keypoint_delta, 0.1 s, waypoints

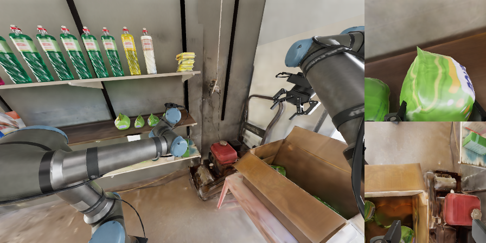R 467 217 466, -35 92 15, -29 -26 92, 87. L -126 320 727, -22 42 88, 97 22 14, 72. Camera 761, -3 43 90, 100 7 0

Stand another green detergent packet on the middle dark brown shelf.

R501500499499502498497498506 L501507500462492495538509505
